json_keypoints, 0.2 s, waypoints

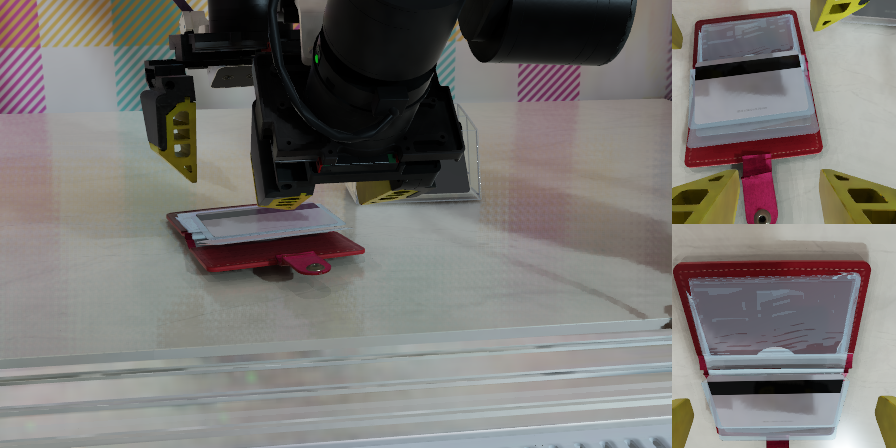R 241 30 54, -9 -3 -100, 24 -97 1, 92. L 138 -5 59, 71 8 -70, 10 -100 -1, 40. Camera -373 65 197, 94 -14 -30, -14 -99 0
{"right": {"points": [252.0, 33.0, 173.3, 227.5, 84.2, 53.6, 253.9, -25.1, 54.3]}, "left": {"points": [52.7, -14.6, 142.8, 140.6, -35.2, 58.3, 134.8, 24.5, 59.0]}}

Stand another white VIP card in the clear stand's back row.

{"right": {"points": [254.3, 35.1, 172.1, 230.2, 86.9, 52.4, 256.9, -22.9, 52.9]}, "left": {"points": [43.2, -16.3, 123.9, 131.5, -24.6, 37.7, 118.5, 33.8, 39.6]}}
